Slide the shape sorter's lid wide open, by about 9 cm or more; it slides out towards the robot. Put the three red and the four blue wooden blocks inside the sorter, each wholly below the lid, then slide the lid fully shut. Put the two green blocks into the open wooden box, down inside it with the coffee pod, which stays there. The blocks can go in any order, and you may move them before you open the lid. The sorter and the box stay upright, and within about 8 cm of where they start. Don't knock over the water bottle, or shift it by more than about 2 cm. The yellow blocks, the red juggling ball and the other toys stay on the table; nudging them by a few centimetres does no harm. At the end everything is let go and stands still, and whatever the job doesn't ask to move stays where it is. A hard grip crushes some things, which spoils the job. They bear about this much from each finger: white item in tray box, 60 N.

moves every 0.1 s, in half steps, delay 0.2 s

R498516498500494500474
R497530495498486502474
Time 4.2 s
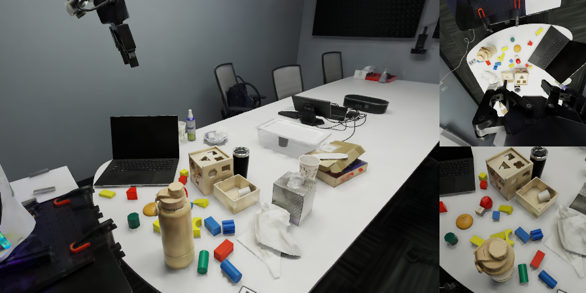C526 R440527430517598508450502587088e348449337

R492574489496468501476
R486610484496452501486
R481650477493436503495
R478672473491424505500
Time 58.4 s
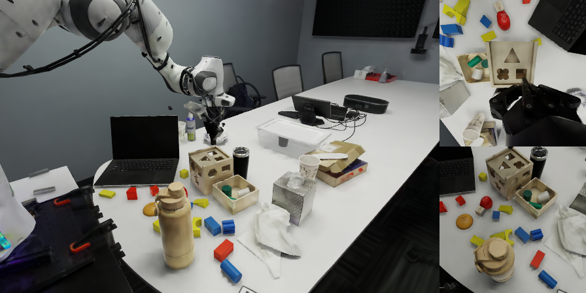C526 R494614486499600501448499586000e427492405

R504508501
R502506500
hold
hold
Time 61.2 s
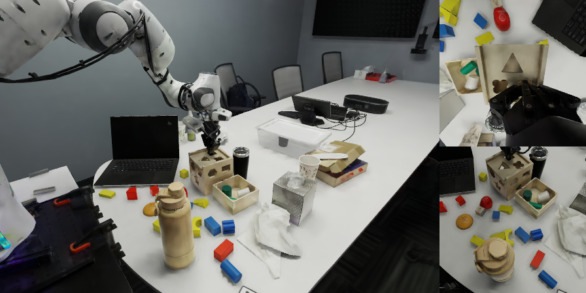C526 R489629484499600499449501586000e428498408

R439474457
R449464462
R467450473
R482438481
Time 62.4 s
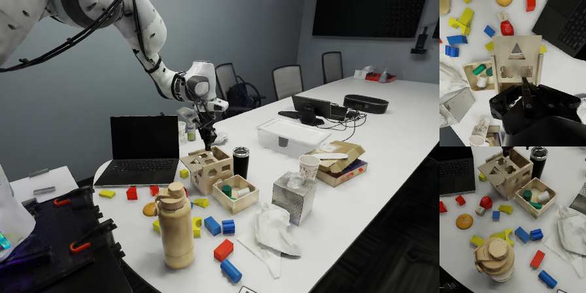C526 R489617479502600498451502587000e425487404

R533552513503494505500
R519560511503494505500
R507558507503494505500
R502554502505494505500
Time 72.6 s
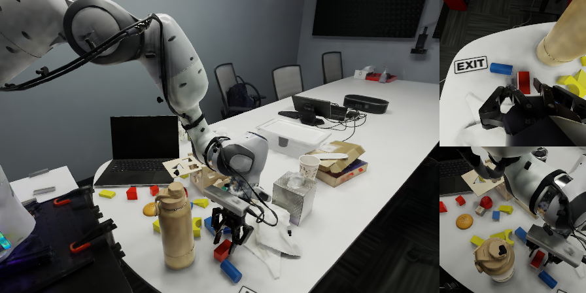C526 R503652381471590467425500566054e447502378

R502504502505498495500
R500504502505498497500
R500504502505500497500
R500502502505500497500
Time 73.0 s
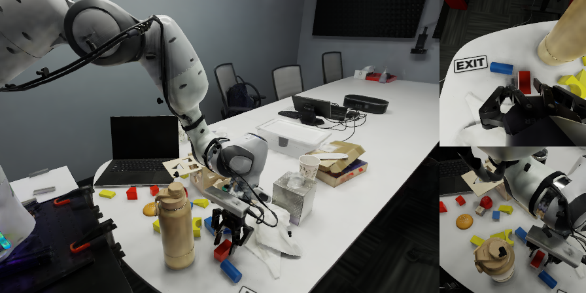C526 R503652381472590467424500565054e447502378

R500502502505500497460
R498502502505500497460
R498500502504500499460
R498496500504500499460
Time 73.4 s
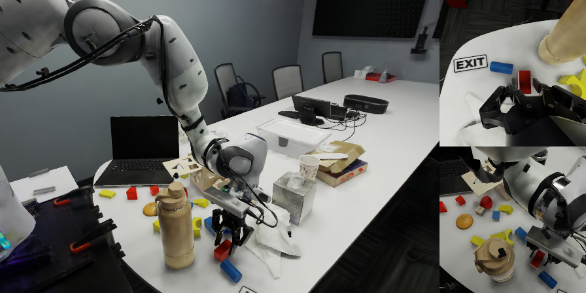C526 R503653381473591468424500565047e447502378

R498494500502500500467
R498494500502500500470
R498494502502500500470
R497494504502500500470
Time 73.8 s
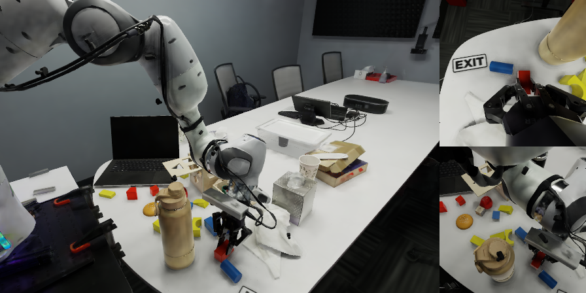C526 R503653381474591469424501565030e447502377

R497494504
R499496504
hold
hold
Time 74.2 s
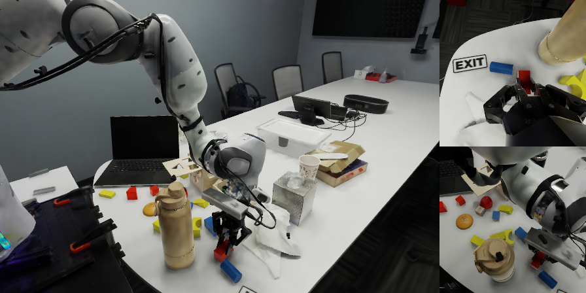C526 R503653381474591469424500565030e447501377

hold
R496488501
R493474505
R502444516
R513416524
R510398542496506499490
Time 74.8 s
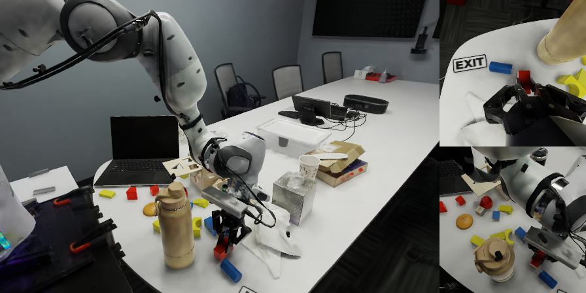C526 R503651382474592470424500565030e447500377

R500388557494514497490
R481396594492532489490
R464406628488548482490
R456414655485558478490
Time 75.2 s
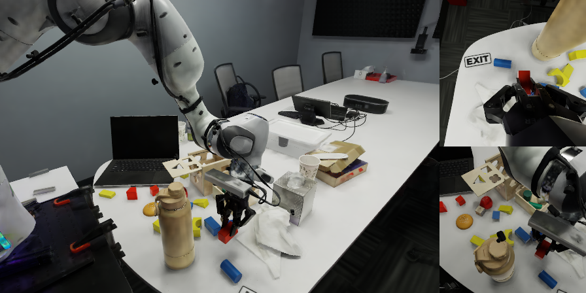C526 R506638388476593471426502567030e443492378

R456418667483564475490
R458418668484566473490
R461420660484566471490
R466420653482566471490
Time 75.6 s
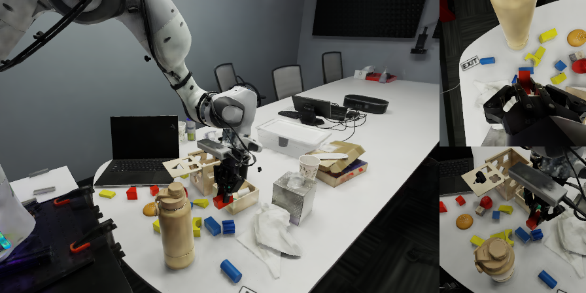C526 R502625412480594473447513584030e436485385

R468420651482568471490
R470420655484568471490
R472422658484568471490
R472436656484568471490
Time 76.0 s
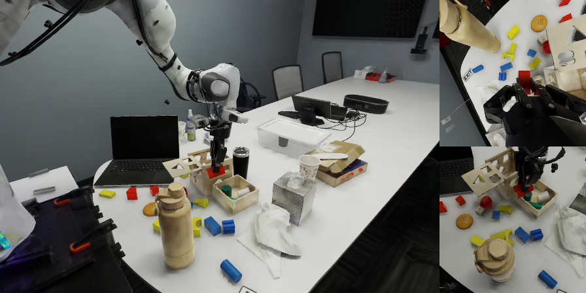C526 R495613436486595472479524595030e427481395

R474452652484566471490
R479498630486548482490
R487542609489530490490
R497568576492518497490
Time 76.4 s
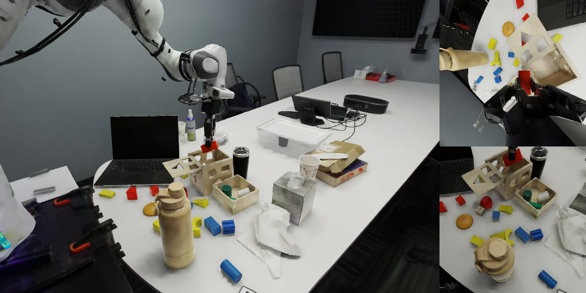C526 R489601459492595471513530595030e420481403

R505576553494512499490
R507556533494508501490
R507534523496506501490
R503514521496506501490
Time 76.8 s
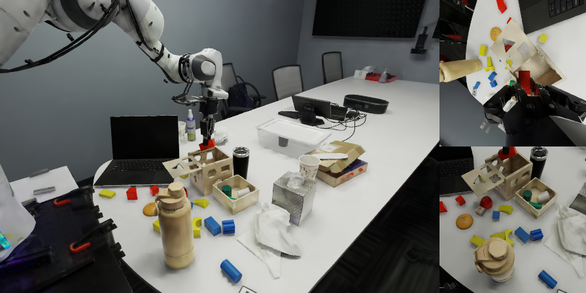C526 R487607469493595470521531593030e420489410

R500506516496506501490
R496504516496506501490
R494508513496504501490
R498508514
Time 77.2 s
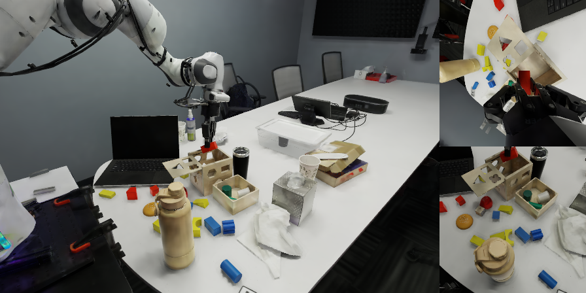C526 R488609470492595470522531592030e421493411

R502506514
R505500511
R505496507
R504494501
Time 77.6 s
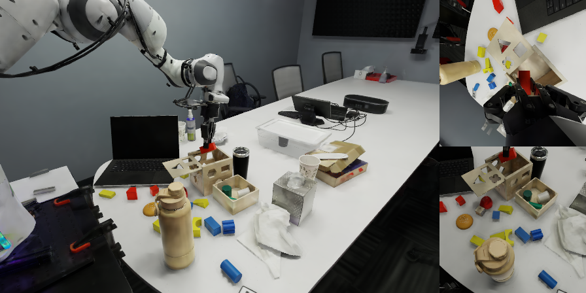C526 R487611471491594468523533591030e421495413

R502496498
R501498496
R497498495
R496500497
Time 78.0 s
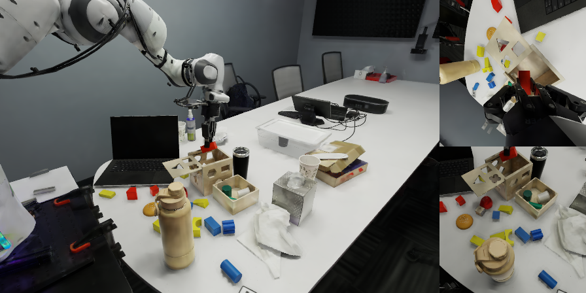C526 R488611472492594468524533591030e421496413

R496500497
R496500497
R496500497
R496500497
R496500497
R496500497
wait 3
R500496500
R500496500
R505508505
R511520510
R511544506
R510570501
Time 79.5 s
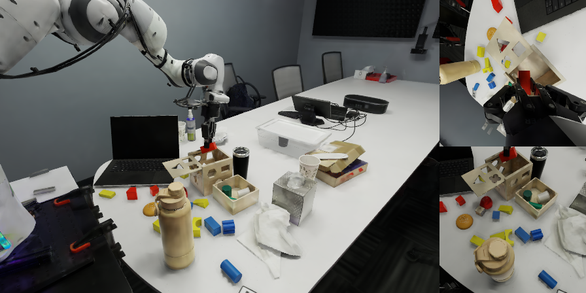C526 R488611472491594468524533591030e421496413

R510590499
R510604499
R510606499
R510602501
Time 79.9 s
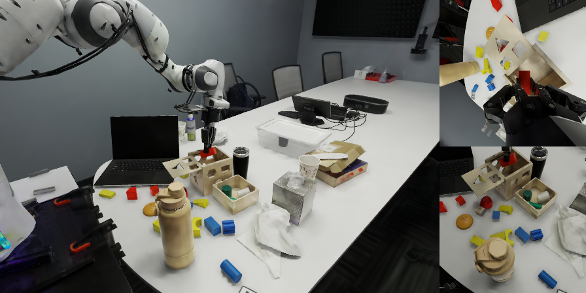C526 R487617470490594467523534591030e422499414

R511586506
R513574510
R516562514
R518558519
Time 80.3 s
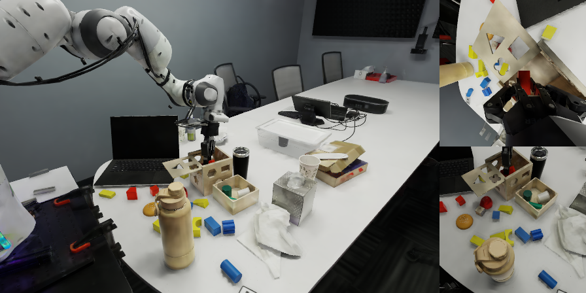C526 R487630468490594467523535591030e423505415

R518558519
R518560519
R518558519
R518556519
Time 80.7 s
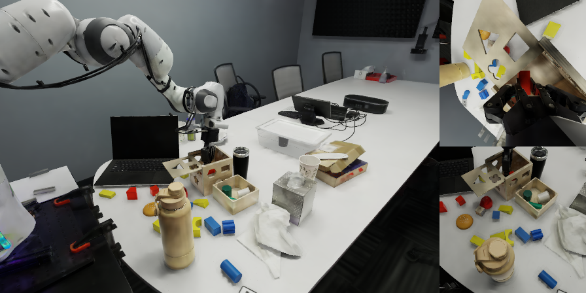C526 R486636467490594467523535591030e424509415

R514544514
R511534510
R507524507
R505518507
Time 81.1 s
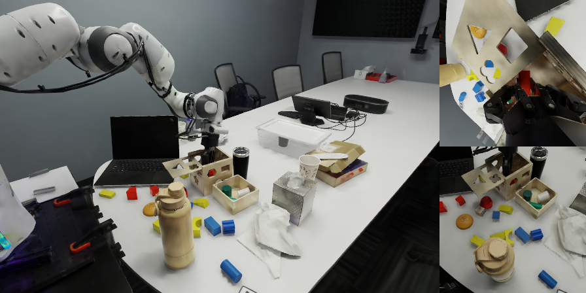C526 R486641467490594467522535591030e425513416

R503516507
R503516505
R503516505503500496514
R505514505503500496509
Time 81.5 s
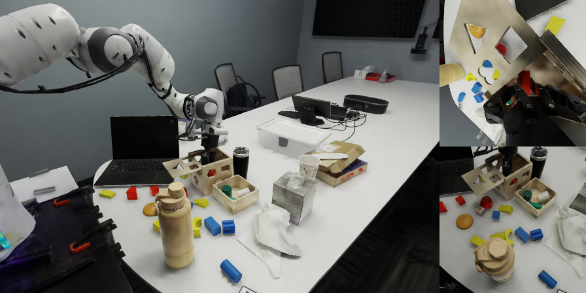C526 R486642468490594467522534591030e425514416

R505512505503500496509
R504510503
R504510503
R502508500
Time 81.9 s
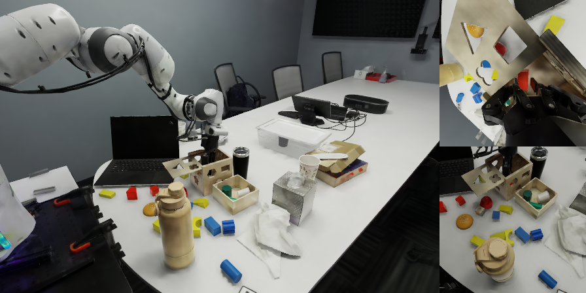C526 R487643468491594468522533592039e425514416

R502506500
R502504500
hold
hold
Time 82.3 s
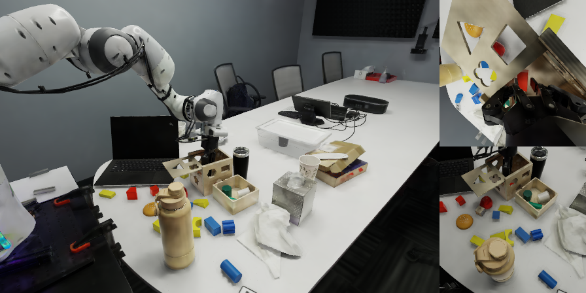C526 R487644468491595469523532592039e425514416

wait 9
R499486496
R493472491
R493450491
R493426491
R493404489
R490388484
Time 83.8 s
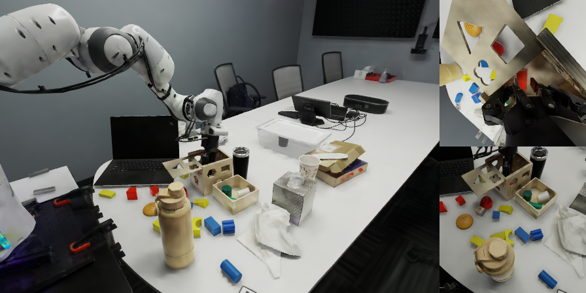C526 R487642469492595469523532592039e424513416

R487368476495500503500
R484354467493500505500
R483364451493500505500
R481378437493498505500
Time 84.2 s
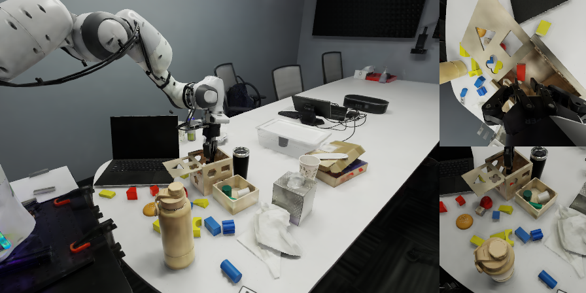C526 R490629471494595471524530592039e423505415

R480414410496512501515
R481444390498526500515
R483492362501542494513
R485530346507552491500
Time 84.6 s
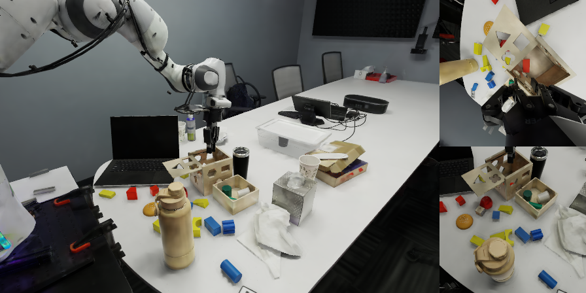C526 R491613465494595470528531591045e421493411

R483560332510558489500
R482572328512562488500
R480574329512562488500
R479570335512564486500
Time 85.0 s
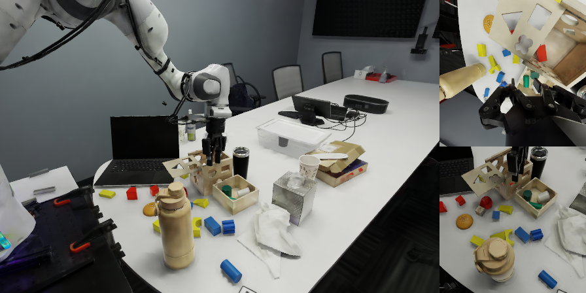C526 R495619445494596472552527581054e422485405

R478562355512554490500
R480558374509544491500
R480542412509528495500
R482532443506516499500
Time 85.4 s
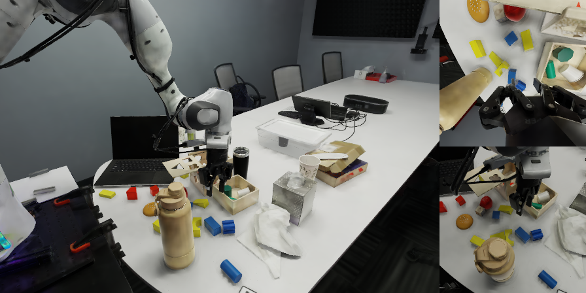C526 R496633420495597477575519563054e426484400

R483518475504508501500
R485508494504504501500
R485502504
R485500504
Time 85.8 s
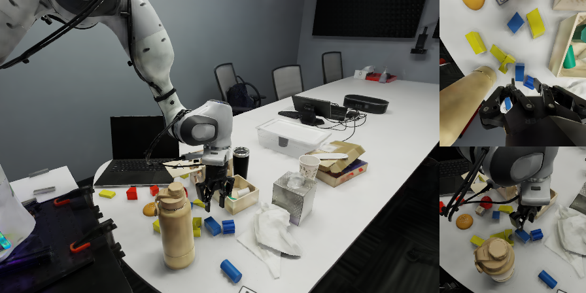C526 R496638410495598479581516557054e428485398

R483500504
R483500504
R486498502
R488496502
